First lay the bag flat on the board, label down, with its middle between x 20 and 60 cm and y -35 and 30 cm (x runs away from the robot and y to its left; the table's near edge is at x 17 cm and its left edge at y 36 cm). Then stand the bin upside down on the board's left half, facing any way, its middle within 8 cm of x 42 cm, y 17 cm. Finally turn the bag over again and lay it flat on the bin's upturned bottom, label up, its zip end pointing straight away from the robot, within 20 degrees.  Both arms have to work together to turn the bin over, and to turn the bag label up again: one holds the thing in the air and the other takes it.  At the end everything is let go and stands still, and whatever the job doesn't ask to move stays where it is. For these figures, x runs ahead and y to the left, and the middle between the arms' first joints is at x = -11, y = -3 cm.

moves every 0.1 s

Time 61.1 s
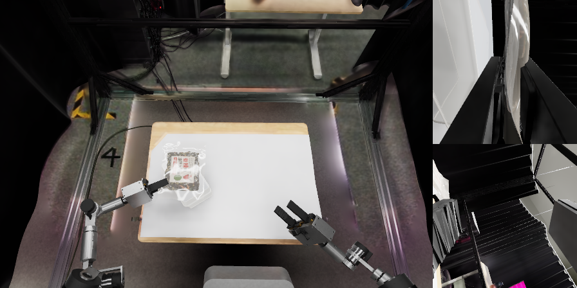C562 R556756322426468559537407497071e665759235 L446792357591500540499400502010e391775259

L496520501
L497512501
L499505501
L500502501
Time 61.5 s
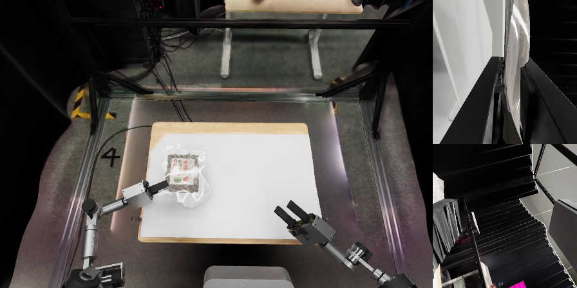C562 R556756322426468559537407497071e665759235 L445797357592500540499400502010e391774261

hold
hold
hold
L500500500500500500508
L500501500
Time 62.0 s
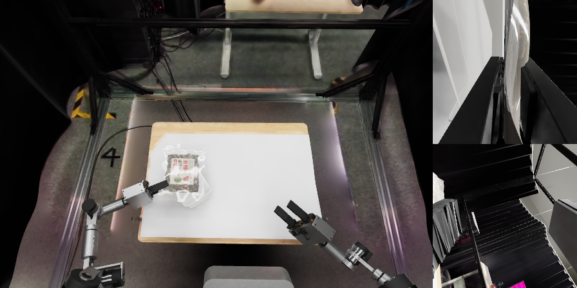C562 R556756322426468559537407497071e665759235 L445797358592500540499400502010e391774262

L500501500500500500514
L500501500500500500514
L497502499500500500520
L494502497500500500517
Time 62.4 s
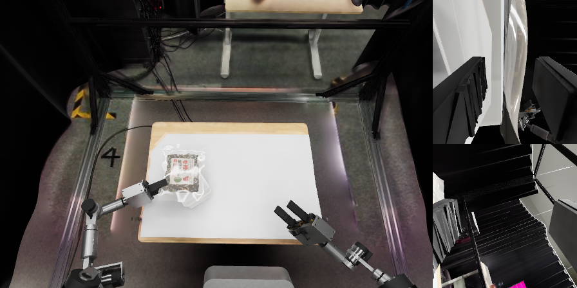C562 R556756322426468559537407497071e665759235 L445796358592500540499400501038e391774262

L483501492500499500512
L472501487500499500509
L466499481500500500516
L463496478500500500515
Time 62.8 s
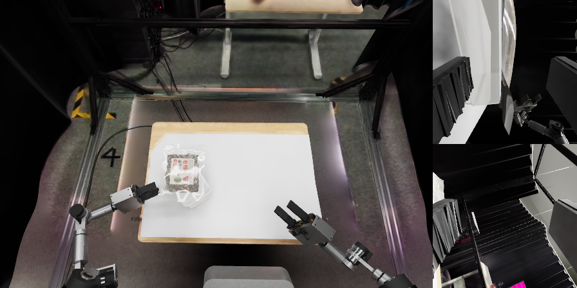C562 R556756322426468559537407497071e665759235 L432795351591498540498400500063e385773258

L470496481499500500510
L478496486499500500507
L489498493
L497501498
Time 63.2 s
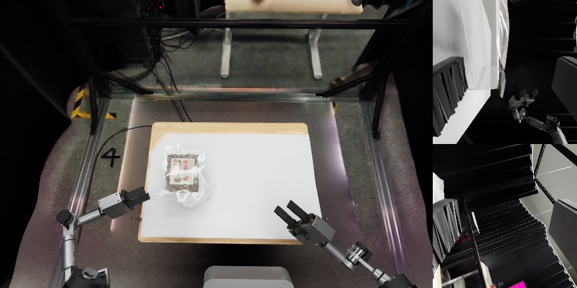C562 R556756322426468559537407497071e665759235 L424794347591499541498400501071e380772254

hold
hold
hold
hold
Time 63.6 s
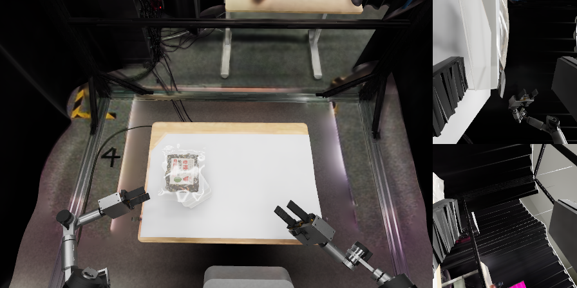C562 R556756322426468559537407497071e665759235 L424794347591499541498400501071e380772254

hold
hold
hold
hold
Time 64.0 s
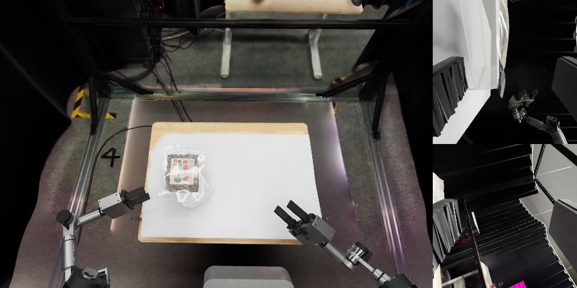C562 R556756322426468559537407497071e665759235 L424794347591499541498400501071e380772254

hold
hold
hold
hold
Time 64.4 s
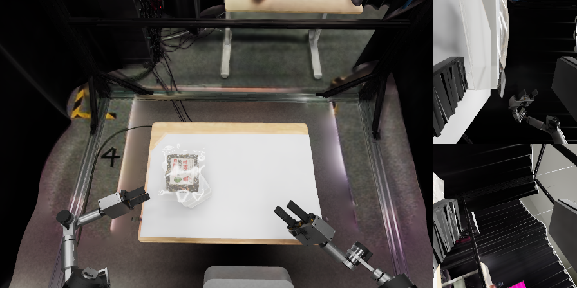C562 R556756322426468559537407497071e665759235 L424794347591499541498400501071e380772254

done
